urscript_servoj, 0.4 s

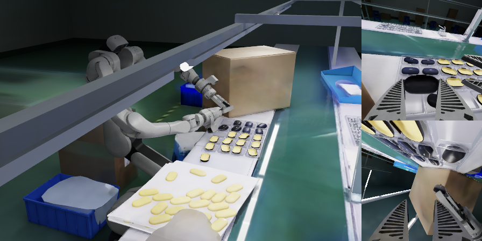R joints -46 -22 -70 -84 -156 -12 -9, 523 303 149, 34 94 0, -89 32 -33, 64. L joints 126 46 -47 -128 -73 49 0, 495 427 116, 83 -15 -54, -7 -98 17, 84. Camera 971 -1660 803, -33 88 -34, 94 35 0
servoj([-0.8080, -0.3761, -1.2297, -1.4677, -2.7191, -0.2025, -0.1558]) # right
rq_move(118) # right
servoj([2.1952, 0.8074, -0.8282, -2.2260, -1.2703, 0.8555, 0.0079]) # left
rq_move(77) # left

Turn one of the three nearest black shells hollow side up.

servoj([-0.8234, -0.3552, -1.2345, -1.4746, -2.7452, -0.1751, -0.0927]) # right
rq_move(115) # right
servoj([2.1410, 0.8595, -0.6735, -2.2346, -1.2270, 0.8826, 0.2408]) # left
rq_move(100) # left
